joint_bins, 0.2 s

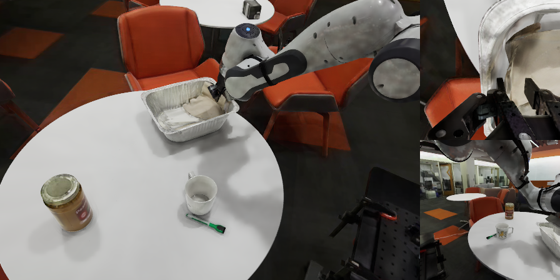R joints -15 63 -7 -70 -5 152 17, 774 -297 106, 26 -24 -94, 51 86 -7, 31. Camera 424 477 729, 30 -63 -72, -86 -51 8

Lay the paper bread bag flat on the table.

107 129 152 125 141 135 108 85
